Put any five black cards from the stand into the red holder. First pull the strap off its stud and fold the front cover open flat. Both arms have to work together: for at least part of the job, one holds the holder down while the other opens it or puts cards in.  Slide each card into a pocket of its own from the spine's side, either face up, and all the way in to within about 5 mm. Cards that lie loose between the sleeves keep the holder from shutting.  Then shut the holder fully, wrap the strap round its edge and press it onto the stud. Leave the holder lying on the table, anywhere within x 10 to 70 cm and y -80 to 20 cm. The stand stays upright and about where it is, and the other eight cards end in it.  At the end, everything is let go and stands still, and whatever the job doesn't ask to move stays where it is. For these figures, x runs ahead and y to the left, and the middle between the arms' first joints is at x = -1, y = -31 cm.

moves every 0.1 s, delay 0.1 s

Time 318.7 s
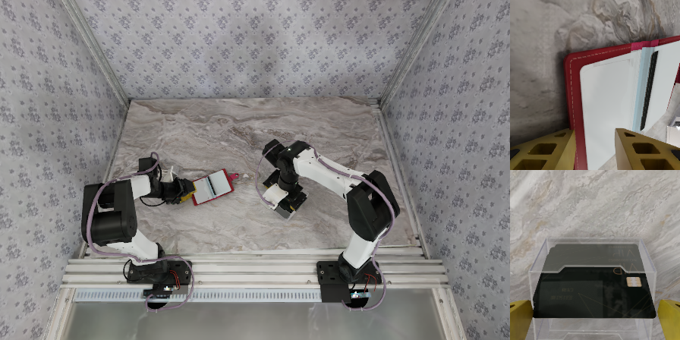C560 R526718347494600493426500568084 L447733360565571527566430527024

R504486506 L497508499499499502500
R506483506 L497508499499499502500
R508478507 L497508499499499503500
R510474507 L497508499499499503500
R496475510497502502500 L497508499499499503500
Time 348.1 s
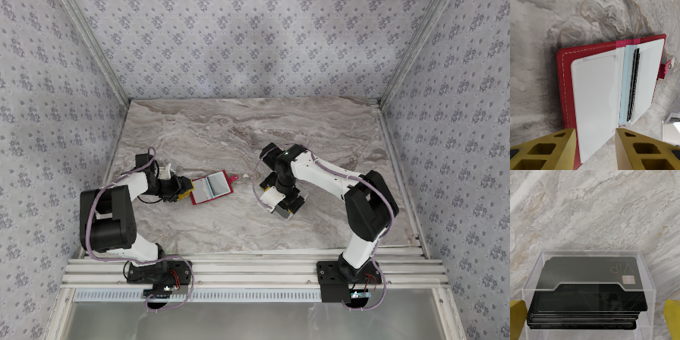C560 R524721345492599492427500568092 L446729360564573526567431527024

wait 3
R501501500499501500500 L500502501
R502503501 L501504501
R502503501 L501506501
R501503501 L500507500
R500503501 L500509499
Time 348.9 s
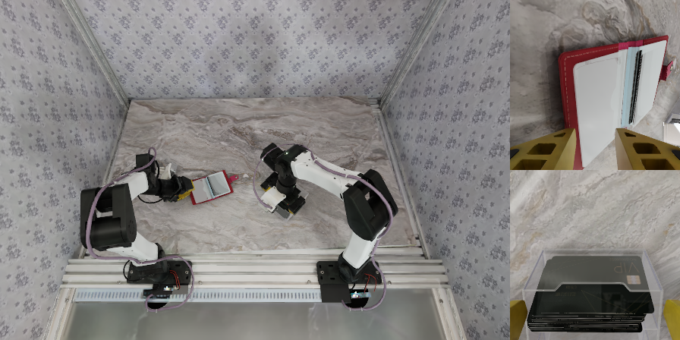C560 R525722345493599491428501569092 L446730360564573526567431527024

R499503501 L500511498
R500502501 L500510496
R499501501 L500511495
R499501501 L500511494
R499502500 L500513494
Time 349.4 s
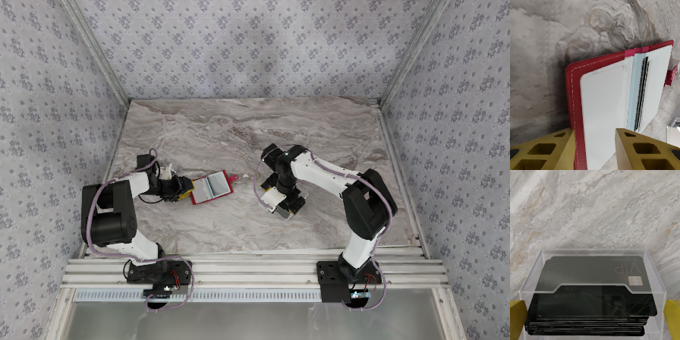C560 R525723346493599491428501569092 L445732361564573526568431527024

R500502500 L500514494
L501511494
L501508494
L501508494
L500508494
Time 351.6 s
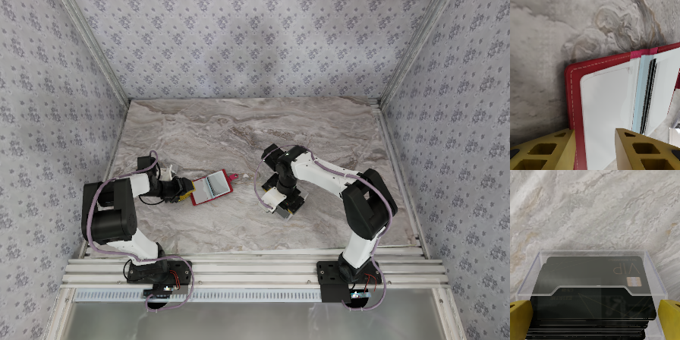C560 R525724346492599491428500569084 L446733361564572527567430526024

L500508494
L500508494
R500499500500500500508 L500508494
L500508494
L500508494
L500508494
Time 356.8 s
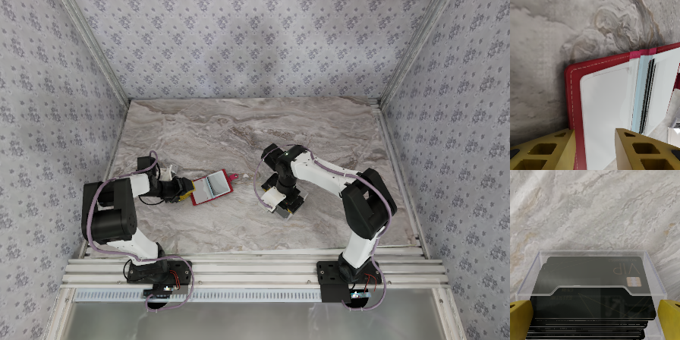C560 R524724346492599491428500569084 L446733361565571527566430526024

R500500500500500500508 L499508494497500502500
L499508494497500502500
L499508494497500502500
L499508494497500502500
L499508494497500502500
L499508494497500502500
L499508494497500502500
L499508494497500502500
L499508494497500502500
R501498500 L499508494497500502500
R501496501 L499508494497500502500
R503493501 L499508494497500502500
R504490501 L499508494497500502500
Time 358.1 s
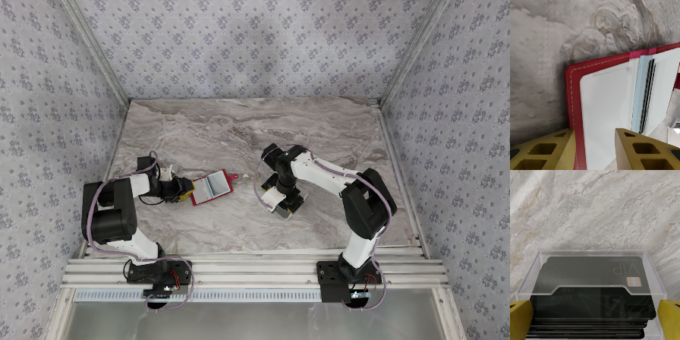C560 R524723346492599491428500569084 L446733361565571527566430526024

R506487502 L499508494497500502500
R507483504 L499508494497500502500
R506486503 L499508494497500502500
R505490501 L499508494497500502500
R504494498 L499508494497500502500
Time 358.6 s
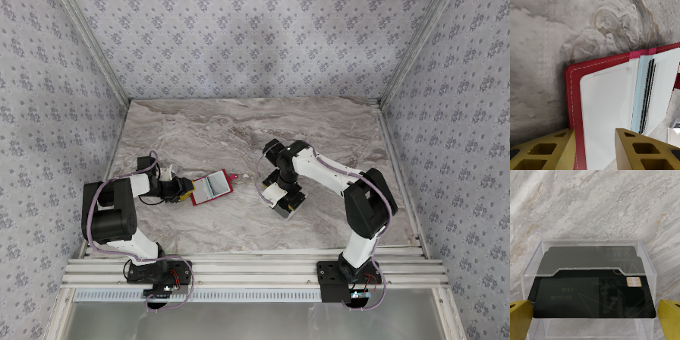C560 R525720347492599491428501570084 L446733361565571527566430526024

R503494499 L499508494497500502500
R502494500 L499508494497500502500
R502494500 L499508494497500502500
R501495501 L499508494497500502500
R501495501 L499508494497500502500
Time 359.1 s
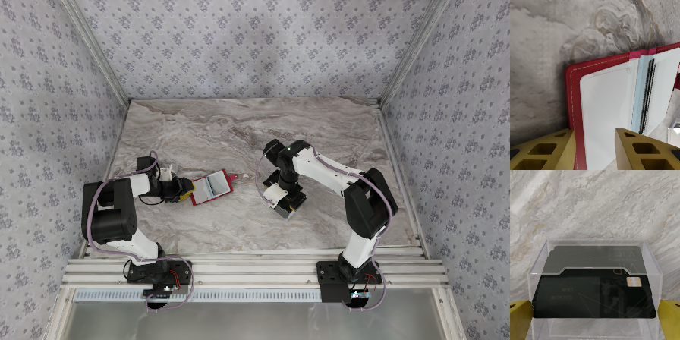C560 R526720347493599490428502569084 L446733361565571527566430526024

R500495501 L499508494497500502500
R500495501 L499508494497500502500
R499497500 L499508494497500502500
L499508493497500502500
L499508494497500502500
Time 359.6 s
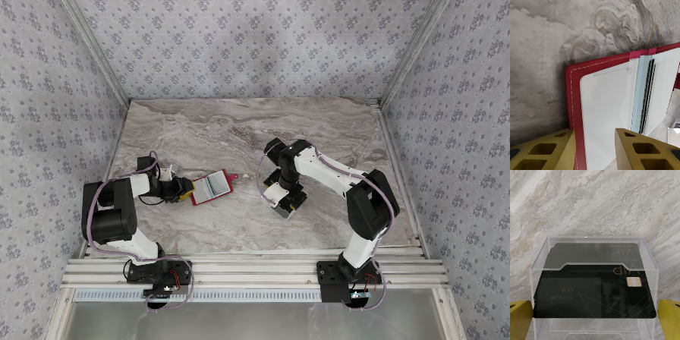C560 R526719347492599491427500569084 L446733361565571527566430526024

L499508494497500502500
R501496501 L499508493497500502500
R503492503 L499508494497500502500
R505485505 L499508494497500502500
R507482506 L499508494497500502500
R508477507 L499508494497500502500
R510473508 L499508494497500502500
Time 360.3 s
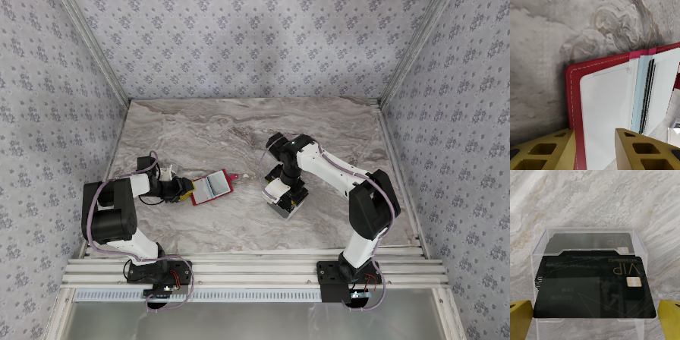C560 R527713350491599492428499569084 L446733361565571528566430526024

R496474510496502502500 L499508493497500502500
R482479510493504505500 L499508493497500502500
R481492504492503504500 L499508494497500502500
R474507501488505505500 L499508494497500502500
R467513501485508506500 L499508494497500502500
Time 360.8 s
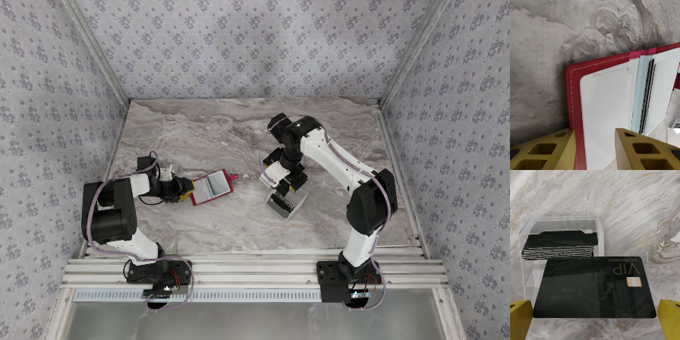C560 R524701356484599495429493570084 L446733361565571528566430526024

R462511505486510508500 L499508494497500502500
R456512507487510509500 L499508494497500502500
R453513505487510509500 L499508493497500502500
R452514505488509509500 L499508493497500502500
R451517505487510509500 L499508493497500502500
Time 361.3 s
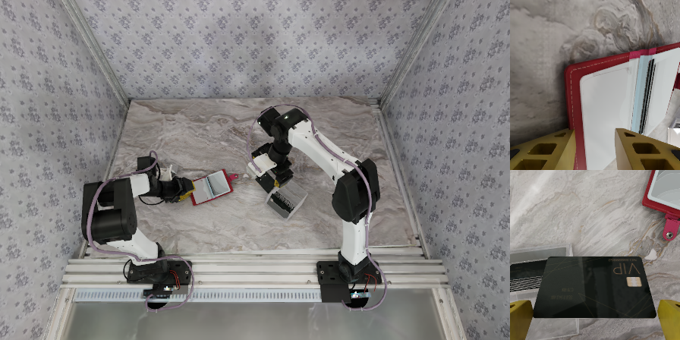C560 R509702361472595486438493578084 L446733361565571528566430526024

R449519507488510510500 L499508494497500502500
R449518509489510510500 L499508493497500502500
R447521510489510511500 L499508494497500502500
R445522512490510511500 L499508494497500502500
R447524512490509511500 L499508493497500502500
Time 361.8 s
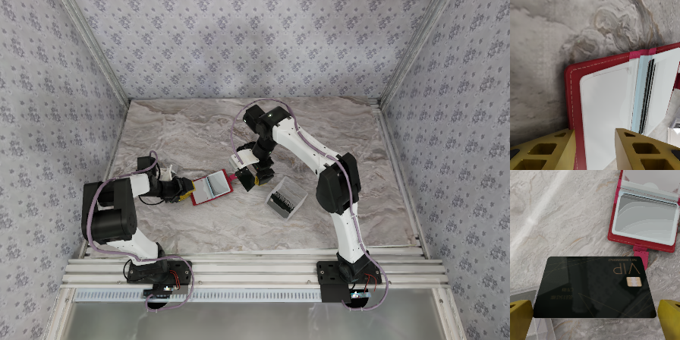C560 R494705365461590481447495585084 L446733361565571528566430526024

R447528511490510512500 L499508493497500502500
R448530511489511514500 L499508493497500502500
R450530511490510514500 L499508493497500502500
R456532509491509512500 L499508493497500502500
R463532507493507511500 L499508493497500502500
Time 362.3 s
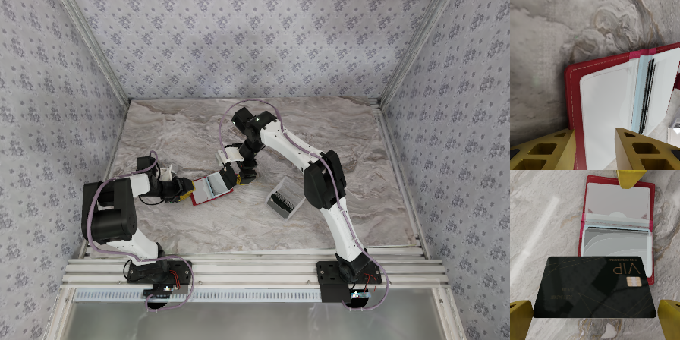C560 R482712368450584478457498590084 L446733361565571528566430526024

R469531505494505509500 L499508494497500502500
R475532502494504507500 L499508493497500502500
R479535500493503506500 L499508493497500502500
R482535498493502504500 L499508493497500502500
R485532497494501503500 L499508493497500502500
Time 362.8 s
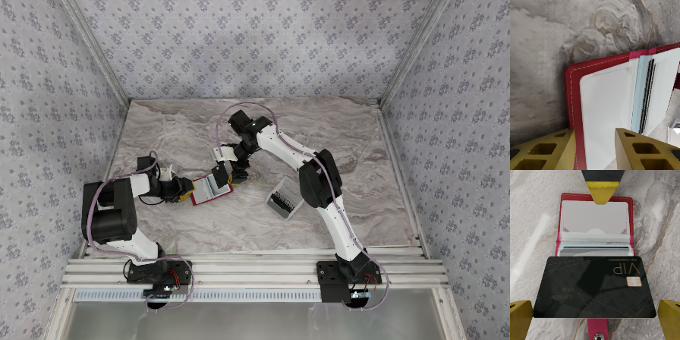C560 R475716371442579480462496593084 L446733362565571528566430526024

R485529496495500503500 L499508493497500502500
R485527494495500502500 L499508493497500502500
R485528493495500502500 L499508493497500502500
R485529492494500501500 L499508493497500502500
R486529492494500501500 L499508493497500502500
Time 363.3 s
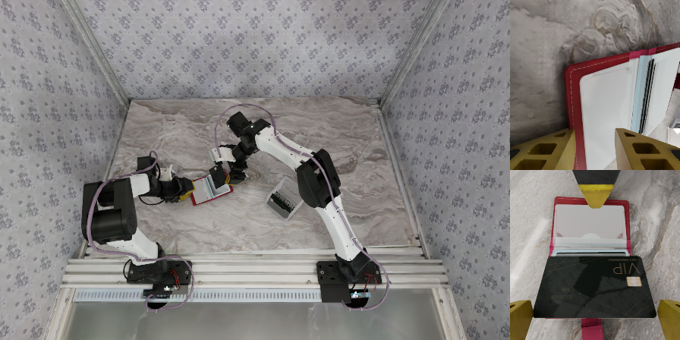C560 R473717372440578480463496593084 L446733362565571528566429526024

R486529492495500501500 L499508493497500502500
R488527493495500501500 L499508493497500502500
R489525494495499501500 L499508493497500502500
R491525494495499501500 L499508493497500502500
R491525495495500501500 L499508493497500502500
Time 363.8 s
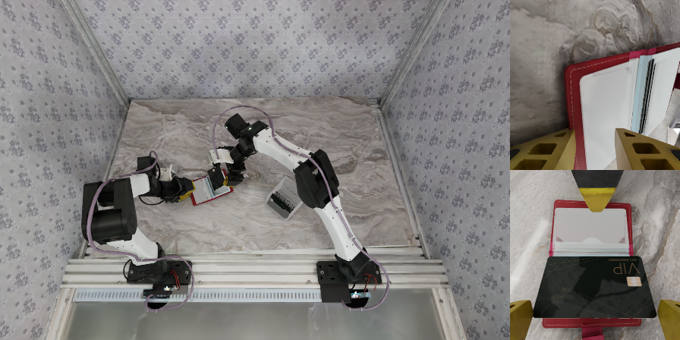C560 R472719371440578479464497593084 L446733362565571528566429526024

R491524495495500501500 L499508493497500502500
R491523495495500501500 L499508493497500502500
R493522495496499500500 L499508493497500502500
R495515495 L499508493497500502500
R497505498 L499508493497500502500
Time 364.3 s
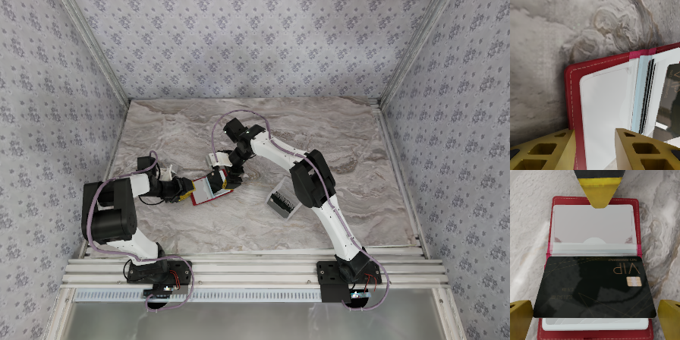C560 R470724370440577476463500593084 L446733362565571528566429526024

R499498500 L499508493497500502500
R500497501 L499508493497500502500
R501497501 L499508493497500502500
R501497501 L499508493497500502500
R501498501 L499508493497500502500
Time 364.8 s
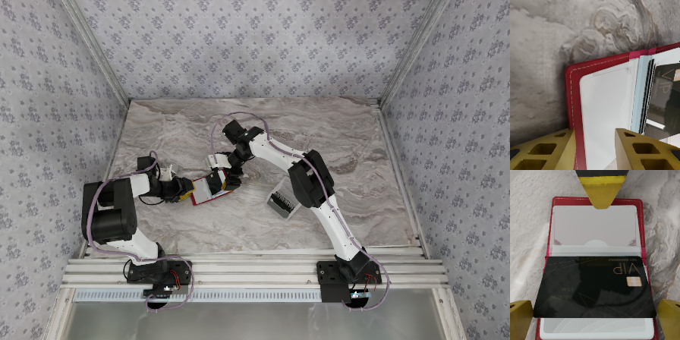C560 R469725369440576476463500593084 L446733362565571528566429526024

R501497501 L499508493497500502500
R501498501 L499508493497500502500
R501498501 L499508493497500502500
R501498501 L499508493497500502500
R501498501 L499508493497500502500
R499500500 L499508493497500502500
R497502499 L499508493497500502500
R497502499 L499508493497500502500
R496505498 L499508493497500502500
R494507498 L499508493497500502500
R494507498 L499508493497500502500
R494508498 L499508493497500502500
R495510498 L499508493497500502500
R495511499 L499508493497500502500
R496513499 L499508493497500502500
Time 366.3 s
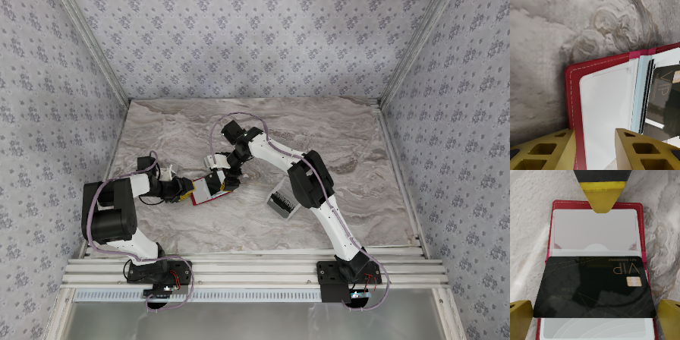C560 R468725369439576476463500593084 L446733362565571528566429526024

R496513498 L499508493497500502500
R497514498 L499508493497500502500
R498514498 L499508493497500502500
R498514498 L499508493497500502500
R499514498 L499508493497500502500
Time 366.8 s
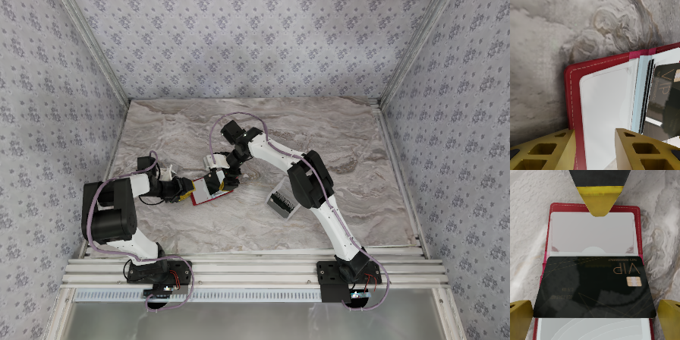C560 R468725369439576476463499593084 L446733362565571528566429526024

R499514498 L499508493497500502500
R499512498 L499508493497500502500
R499508499 L499508493497500502500
R500503500 L499508493497500502500
R501500501 L499508493497500502500
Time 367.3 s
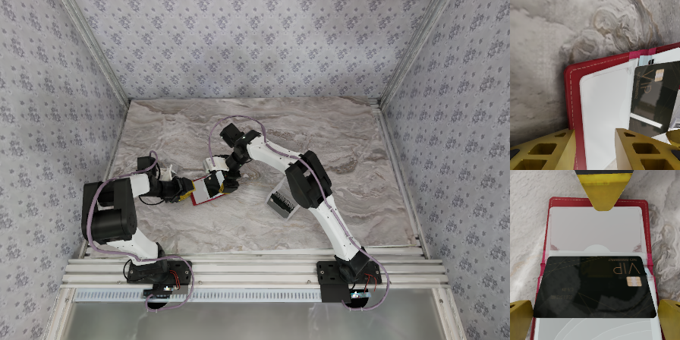C560 R467728368440576475463501593084 L446733362565571528566429526024

L499508493497500502500
L499508493497500502500
L499508493497500502500
L499508493497500502500
R500499500 L499508493497500502500
R498499500 L499508493497500502500
R497500500 L499508493497500502500
R496500499 L499508493497500502500
R494500499 L499508493497500502500
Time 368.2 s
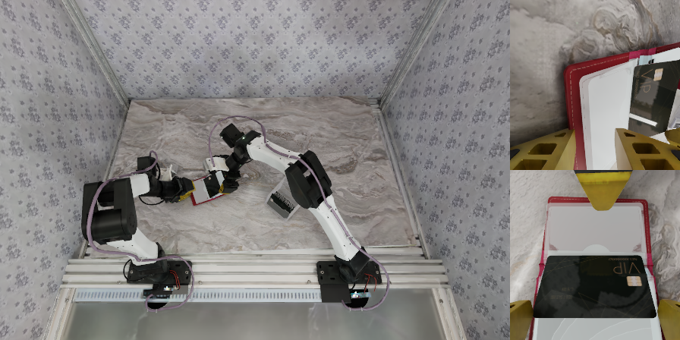C560 R467729368440576475463501593084 L446733362565571528566429526024

R493501499500500501500 L499508493497500502500
R491501498 L499508493497500502500
R490502497 L499508493497500502500
R489502497499499503500 L499508493497500502500
R488503497499499503500 L499508493497500502500
